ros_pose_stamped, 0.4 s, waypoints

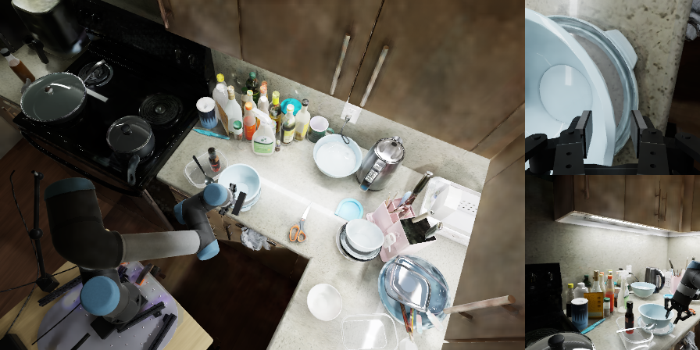R 568 -56 79, 31 11 -95, -90 -30 -33, 32. Camera 232 -497 1392, 35 29 -89, 65 -76 1
pose: {position: {x: 0.5677, y: -0.0562, z: 0.0786}, orientation: {x: -0.799, y: 0.578, z: -0.094, w: 0.137}}
gripper: {position: 0.0317}

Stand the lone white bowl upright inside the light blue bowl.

pose: {position: {x: 0.5423, y: -0.0881, z: 0.1335}, orientation: {x: -0.787, y: 0.593, z: -0.101, w: 0.134}}
